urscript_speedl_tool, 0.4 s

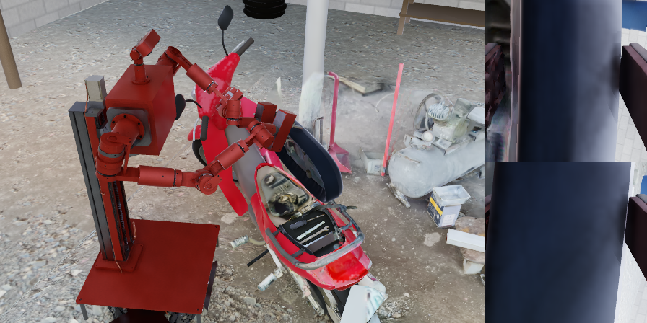R 224 1005 1675, 60 47 64, 38 -88 29, 49. L 180 1017 1783, 73 35 59, 22 -94 27, 46. Camera 1937, 0 56 83, 100 0 0

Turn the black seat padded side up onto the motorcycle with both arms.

speedl(in_tool([0.004, -0.003, 0.004, 0.01, 0.01, -0.05]), a=5) # right
rq_move(231) # right
speedl(in_tool([0.007, -0.006, 0.003, 0.00, 0.02, -0.04]), a=5) # left
rq_move(243) # left
